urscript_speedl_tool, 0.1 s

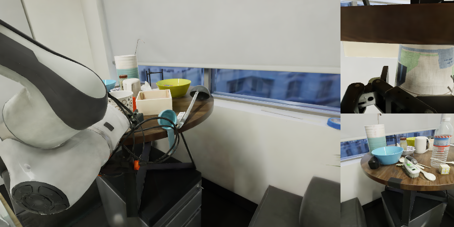R -159 194 511, 6 4 100, -100 0 6, 88. Camera 246, -2 37 93, 100 5 0

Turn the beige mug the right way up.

speedl(in_tool([-0.006, 0.000, -0.021, 0.00, 0.00, 0.00]), a=5)
rq_move(1)
